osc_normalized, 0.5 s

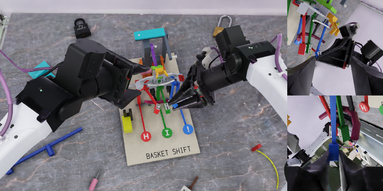R 293 -66 211, -11 81 -57, -43 -56 -71, 15. L 324 26 275, 57 -49 -66, 59 -31 74, 60. Camera 5 6 868, 42 1 -91, 0 -100 -1

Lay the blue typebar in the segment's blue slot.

[0.028, -0.013, -0.016, 0.006, -0.041, 0.043, 1.00, 0.000, 0.000, 0.000, 0.000, 0.000, 0.000, -0.35]
